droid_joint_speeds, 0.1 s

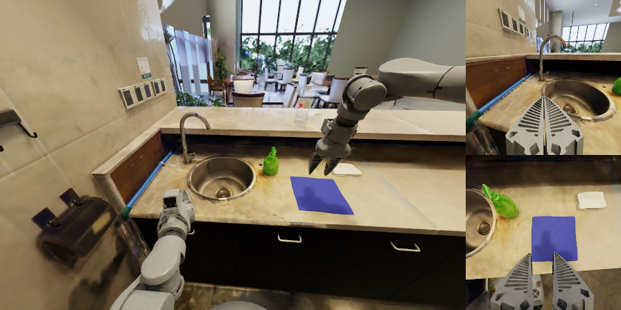R joints 62 -61 -114 -85 162 -58 -63, 569 -331 177, 21 -2 -98, -11 -99 0, 53. L joints 88 -4 13 -146 7 35 18, 502 222 126, 94 18 -29, 19 -98 0, 0. Base. Camera 50 23 591, 84 0 -54, 0 -100 0

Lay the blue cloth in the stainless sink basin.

[0.00, 0.00, 0.00, 0.00, 0.00, 0.00, 0.00, 0.55, 0.00, 0.00, 0.00, 0.00, 0.00, 0.00, 0.00, 1.00, 0.048, 0.014, 0.00]
